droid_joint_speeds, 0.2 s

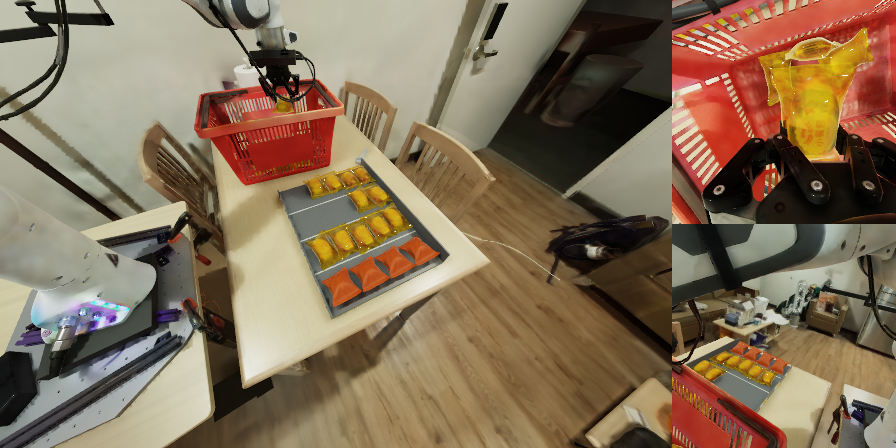R joints 40 37 -9 -80 5 117 -33, 608 391 239, 1 -1 -100, -90 43 -1, 52. Camera 385 -421 575, 29 53 -80, 88 -48 -1

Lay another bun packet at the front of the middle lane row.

[-0.04, -0.35, -0.07, -0.24, -0.02, -0.10, -0.25, 0.40]
